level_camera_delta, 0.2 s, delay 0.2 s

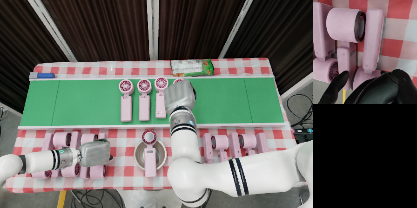R 74 600 221, -7 99 -9, -24 7 97, 44, tips -30 95 116, -47 129 134, -42 84 79, -49 82 58, -69 84 49. L -229 803 108, -27 96 -7, 96 27 6, 49, tips 17 92 120, 37 131 140, 40 86 94, 46 86 65, 62 90 52. Camera 889, 0 93 37, 100 0 0

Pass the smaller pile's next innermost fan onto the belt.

R488513493488501519527t497494506i500510501 L500528500500500500497i500500500
